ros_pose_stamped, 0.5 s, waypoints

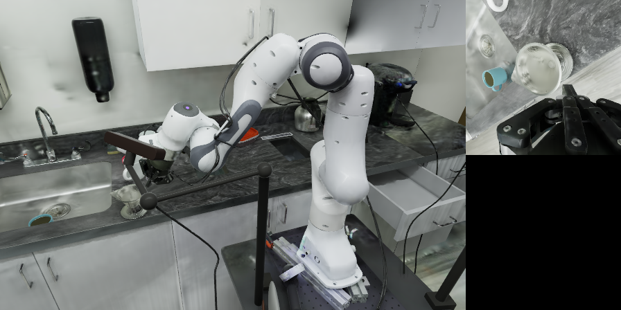R 289 526 153, 33 38 -86, -56 -66 -50, 0. Camera -610 534 763, 82 -28 -50, -33 -95 0
pose: {position: {x: 0.2892, y: 0.5257, z: 0.1528}, orientation: {x: -0.905, y: 0.336, z: -0.092, w: 0.244}}
gripper: {position: 0.0005}

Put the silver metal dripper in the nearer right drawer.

pose: {position: {x: 0.3060, y: 0.5453, z: 0.1086}, orientation: {x: -0.904, y: 0.340, z: -0.090, w: 0.244}}
gripper: {position: 0.0345}
